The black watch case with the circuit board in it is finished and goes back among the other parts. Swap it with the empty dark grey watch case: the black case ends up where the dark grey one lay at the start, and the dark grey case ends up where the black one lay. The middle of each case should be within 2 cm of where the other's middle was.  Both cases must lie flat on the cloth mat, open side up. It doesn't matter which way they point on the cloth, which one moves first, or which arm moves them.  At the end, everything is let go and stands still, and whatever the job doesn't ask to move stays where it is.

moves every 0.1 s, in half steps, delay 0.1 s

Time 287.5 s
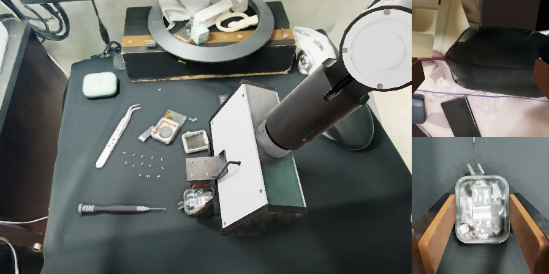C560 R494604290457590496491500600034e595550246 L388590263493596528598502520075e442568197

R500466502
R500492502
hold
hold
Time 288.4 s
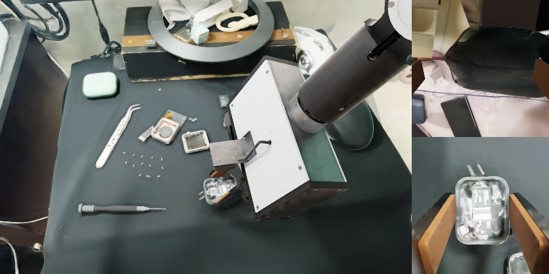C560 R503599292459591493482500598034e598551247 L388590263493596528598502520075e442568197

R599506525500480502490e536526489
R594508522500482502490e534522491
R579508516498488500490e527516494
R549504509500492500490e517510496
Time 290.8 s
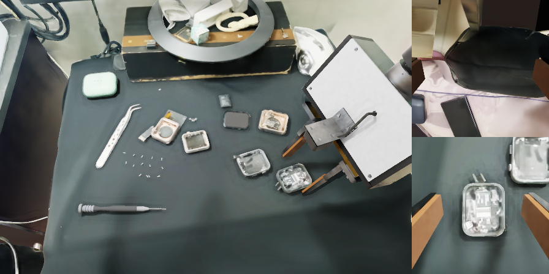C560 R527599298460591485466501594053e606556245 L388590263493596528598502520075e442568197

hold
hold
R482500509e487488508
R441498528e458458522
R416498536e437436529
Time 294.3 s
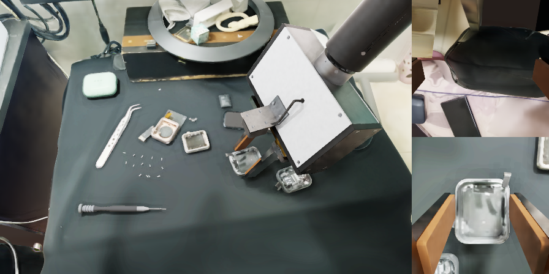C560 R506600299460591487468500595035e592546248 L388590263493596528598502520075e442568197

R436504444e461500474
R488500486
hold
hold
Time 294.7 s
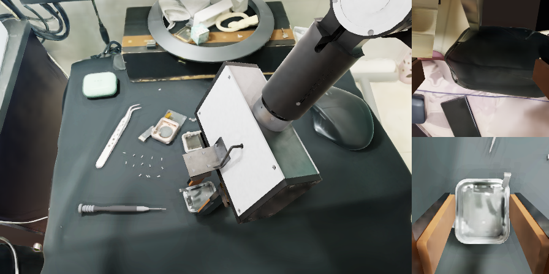C560 R494601290460591486468500595035e584546242 L388590263493596528598502520075e442568197

hold
R498510500
R498518500
R500518500
R500514500
R500514500
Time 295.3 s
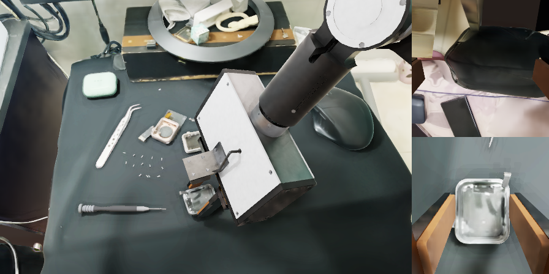C560 R494604290460591486468501595035e584546242 L388590263493596528598502520075e442568197

R500508500
R500502498502500500515
R500500500502500500515
R500500500500500500506
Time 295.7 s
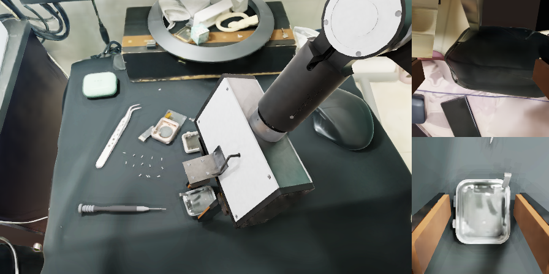C560 R494605290460591487468500595046e584547241 L388590263493596528598502520075e442568197

hold
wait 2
R500474500500500500505
R500446500500500500505
R500464502
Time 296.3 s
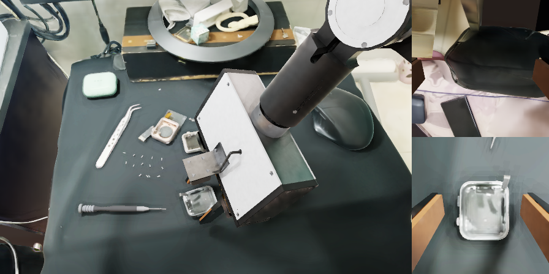C560 R494601289460591486468500595053e584547242 L388590263493596528598502520075e442568197

R500492502
hold
hold
R538500514e525514506
R629500542498498502500e584542517
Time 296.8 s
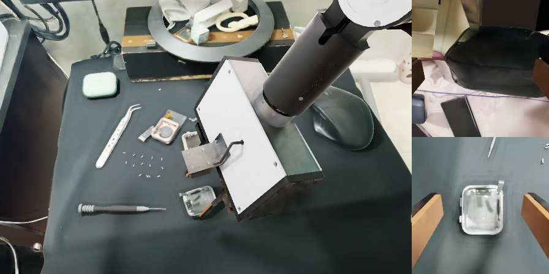C560 R495598290460591486468500595053e587547243 L388590263493596528598502520075e442568197

R696502554500496500500e629560519
R668504538502496498500e610546511
R577504516e548520503
R514502504
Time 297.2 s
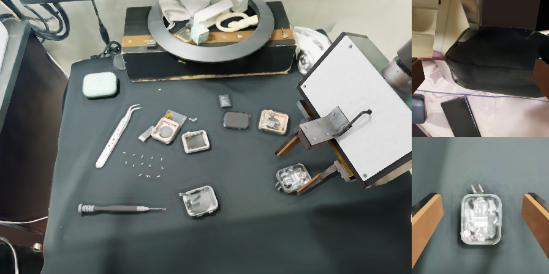C560 R526598298460591485465500594053e605556245 L388590263493596528598502520075e442568197

hold
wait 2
R502510500500502500500
R502518500
R502520500498504500500
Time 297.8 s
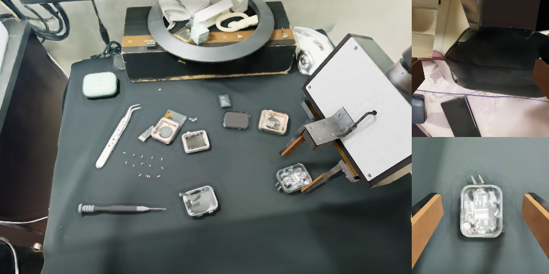C560 R527600298460591486466500594053e606556245 L388590263493596528598502520075e442568197

R500518500
R500518500
R500516498
R500512498
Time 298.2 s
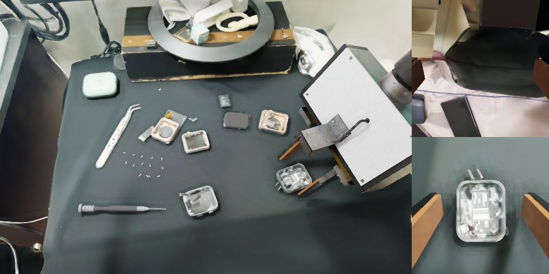C560 R527603298460590486467500594053e606557244 L388590263493596528598502520075e442568197

R502508500
R502504500500500500471
R500502500500500500471
R500500500500500500489
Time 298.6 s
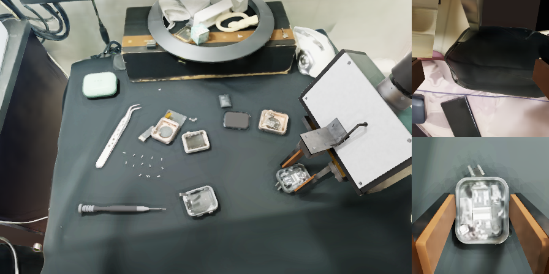C560 R527605298460590486467501594035e606558243 L388590263493596528598502520075e442568197

R500500500500500500491
R500500500500500500491
R500500500500500500491
R500476500
R500450500
R498466502
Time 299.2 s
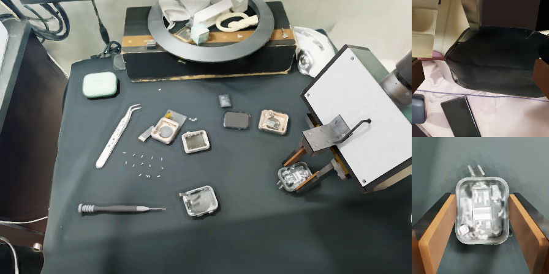C560 R528601298460591485467501594034e606557244 L388590263493596528598502520075e442568197

R498492502
hold
hold
R489500504
R478500509
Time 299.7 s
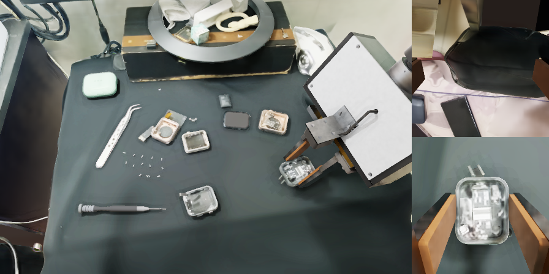C560 R527599298460590486467501594034e605556245 L388590263493596528598502520075e442568197

R474500510
R474502510
R485502506
R485500506
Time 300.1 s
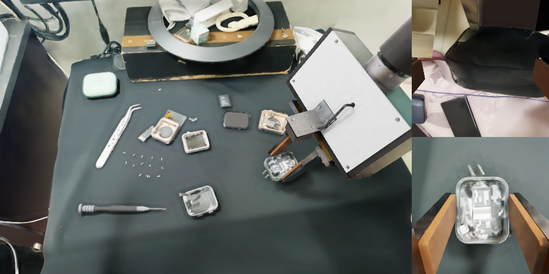C560 R522599300460590486467501595034e602553247 L388590263493596528598502520075e442568197

R478500511
R474500512
R474502510502498500490
R485500506
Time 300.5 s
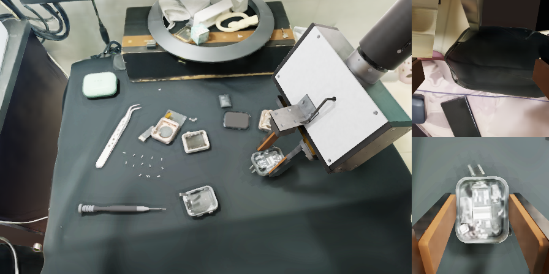C560 R517599303460590486467500594034e599549248 L388590263493596528598502520075e442568197

R489506504
R485514506
R487510504
R493512503
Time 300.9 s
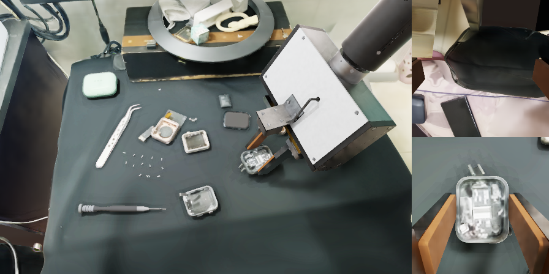C560 R514601304460590486467500594034e596547249 L388590263493596528598502520075e442568197

R495516503
R496514501
R498510500
R500510500
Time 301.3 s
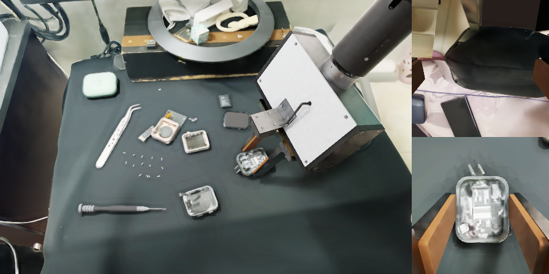C560 R513604304460590486467500594034e595547249 L388590263493596528598502520075e442568197

R500506500500498500515
R500502500500498500515
R500500500500500500507
hold
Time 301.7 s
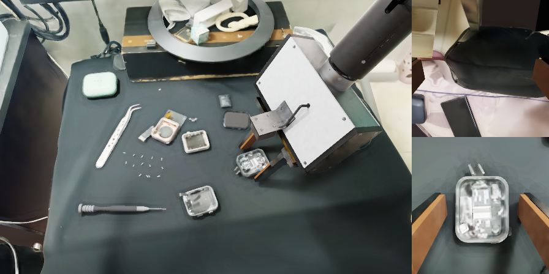C560 R513605304460590486466500594048e595546249 L388590263493596528598502520075e442568197

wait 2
R500474500500500500506
R500446500500500500506
R500464502
R500492502
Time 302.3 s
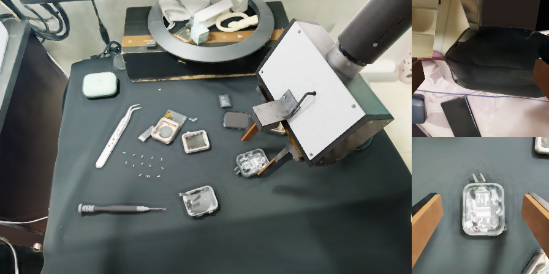C560 R513599304460591486466500594054e595546250 L388590263493596528598502520075e442568197

hold
hold
R508464503500500500509
R516428504500500500509
R519418509500500500514
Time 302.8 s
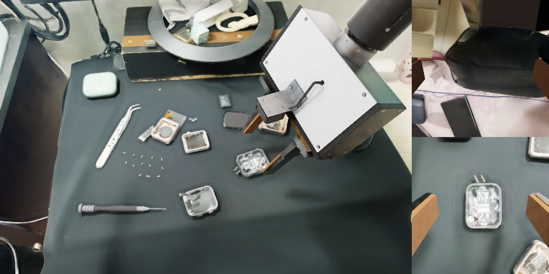C560 R515593304460591485466500594061e596544251 L388590263493596528598502520075e442568197

R523418511500500500512
R513452508
R501490504
hold
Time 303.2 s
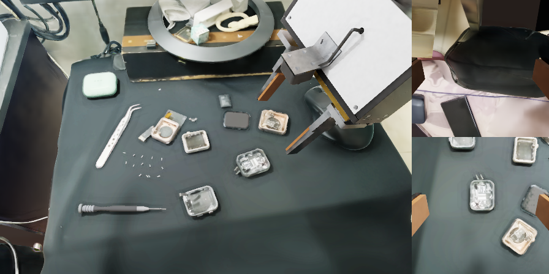C560 R518580306460591485466500594073e597541254 L388590263493596528598502520075e442568197

hold
hold
hold
hold
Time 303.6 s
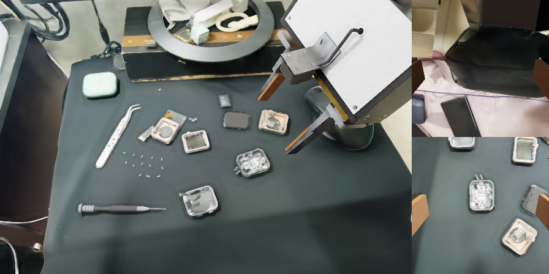C560 R518580306460591485466500594073e597541254 L388590263493596528598502520075e442568197

hold
hold
hold
hold
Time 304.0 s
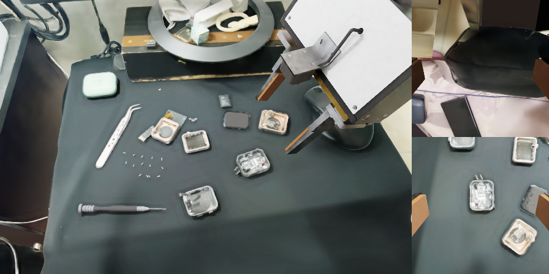C560 R518580306460591485466500594073e597541254 L388590263493596528598502520075e442568197

hold
hold
hold
hold
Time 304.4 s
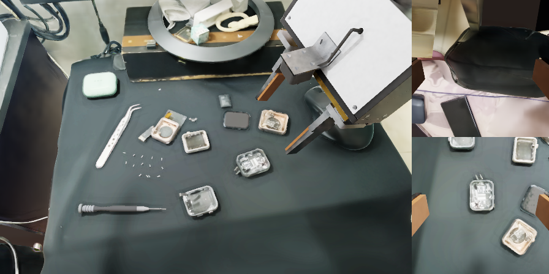C560 R518580306460591485466500594073e597541254 L388590263493596528598502520075e442568197

done
